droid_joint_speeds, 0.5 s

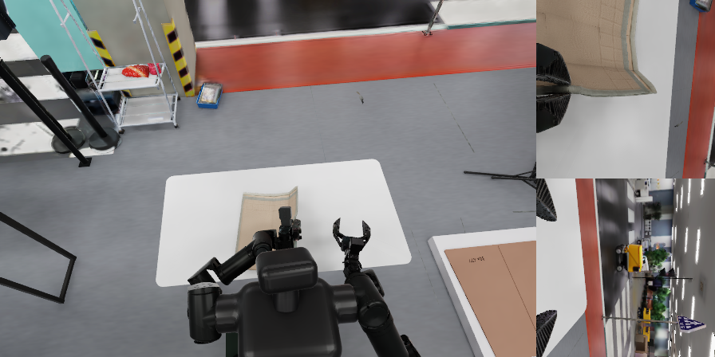R joints 38 -23 -1 -125 -19 -5 -26, 410 -345 173, 97 -23 -10, -23 -97 2, 94. L joints -27 17 -56 -115 81 32 76, 424 -91 134, 67 -25 -70, -14 -97 20, 9. Camera -138 39 1428, 53 -2 -85, -7 -100 -2

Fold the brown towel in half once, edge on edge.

[0.00, 0.00, 0.00, 0.00, 0.00, 0.00, 0.00, 0.00, 0.38, 0.80, 0.71, -0.41, 0.60, -0.20, -0.81, 1.00]
